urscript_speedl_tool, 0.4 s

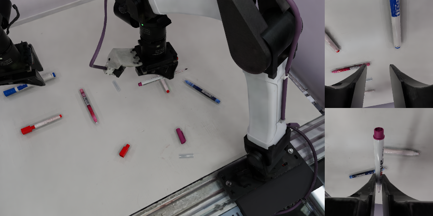R 9 639 476, 0 99 -12, -40 10 91, 9. L -324 632 467, -3 100 9, -27 -9 96, 38. Camera 718, 0 86 50, 100 0 0

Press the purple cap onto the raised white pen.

speedl(in_tool([-0.108, 0.099, -0.012, 0.08, 0.17, 0.18]), a=5) # right
rq_move(255) # right
speedl(in_tool([-0.106, -0.066, -0.014, -0.01, -0.02, 0.46]), a=5) # left
rq_move(141) # left
